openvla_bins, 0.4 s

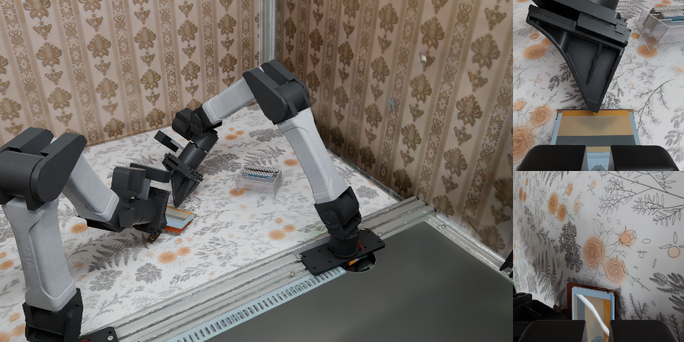R -197 79 1212, -58 81 -4, 28 24 93, 0. L -225 133 1162, 33 3 94, 92 22 -33, 0. Camera 762, 0 -84 -55

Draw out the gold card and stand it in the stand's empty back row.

128 128 128 128 128 128 0 128 133 131 128 127 129 0
